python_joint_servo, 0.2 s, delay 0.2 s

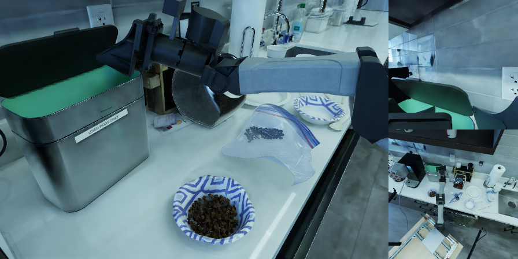R joints 37 146 136 27 -18 7, 544 484 250, 54 79 28, 83 -56 -3, 74. Camera 13 565 395, 74 -39 -54, -46 -89 0
arm.servo_j([0.649, 2.542, 2.367, 0.477, -0.310, 0.124])
arm.gripper.move(0.074)

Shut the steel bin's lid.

arm.servo_j([0.682, 2.290, 2.088, 0.416, -0.282, 0.054])
